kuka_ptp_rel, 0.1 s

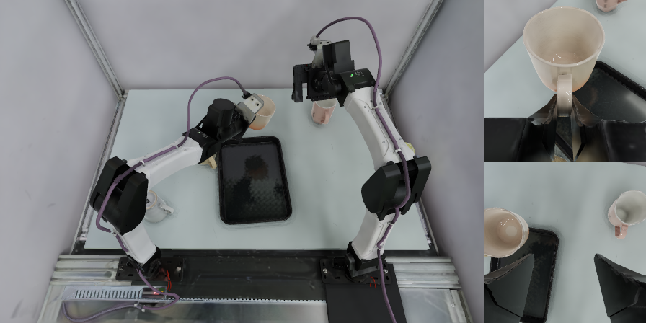R joints 15 105 110 -46 -5 6, 466 -166 283, 71 27 -65, 25 -96 -13, 78. L joints -35 99 70 3 1 17, 422 18 200, 73 -54 -42, -66 -71 -25, 13. Camera -178 4 947, 52 3 -86, 2 -100 -2

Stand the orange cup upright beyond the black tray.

R: PTP_REL {A1 -3.51, A2 -1.16, A3 -3.57, A4 2.63, A5 -0.60, A6 -1.24}
R: GRIP(86.1)
L: PTP_REL {A1 1.50, A2 3.59, A3 0.79, A4 2.44, A5 -4.17, A6 -4.87}
L: GRIP(0.0)
